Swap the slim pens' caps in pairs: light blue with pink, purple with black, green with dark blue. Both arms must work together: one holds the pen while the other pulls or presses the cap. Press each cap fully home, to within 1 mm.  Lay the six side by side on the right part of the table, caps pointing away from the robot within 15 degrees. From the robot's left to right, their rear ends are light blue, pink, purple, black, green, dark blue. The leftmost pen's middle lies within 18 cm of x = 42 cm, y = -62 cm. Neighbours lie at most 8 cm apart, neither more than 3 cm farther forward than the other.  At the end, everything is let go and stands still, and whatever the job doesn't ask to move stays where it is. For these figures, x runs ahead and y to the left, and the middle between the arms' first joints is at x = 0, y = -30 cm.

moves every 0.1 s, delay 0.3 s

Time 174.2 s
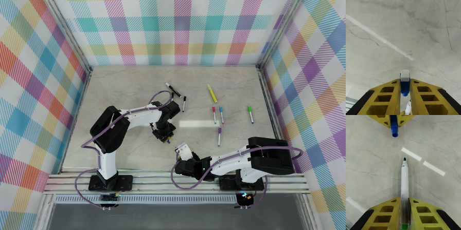C560 R509731325467573560583493555009 L490732347511598483577502564010

R487489503500499505492 L503494500
R488489503500499504492 L502495500
R489490502500499504492 L501497499
R492492501500499503492
R496496501
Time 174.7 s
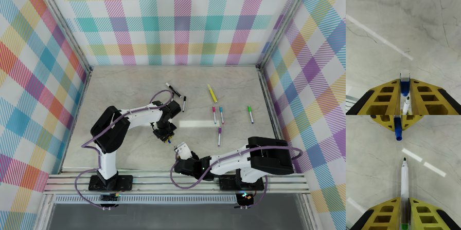C560 R507730325465572560583494556009 L491730348511598483577502564010

R499497501
R499497500
R499497500
R499497500
R499497500
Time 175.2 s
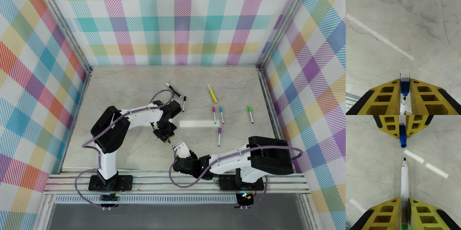C560 R505728326463572559582495557009 L491730347510598483577503564010

R499498500
hold
hold
hold
L502500498500501500490
L504500495500502500490
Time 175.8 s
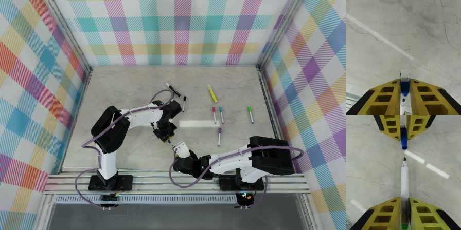C560 R505728326463571559582496557009 L491730347510598483577503564010

L505499494
L505499493500503500490
L504499493
L504500493500503500490
L504500493
L504500493500503500490
L503500493
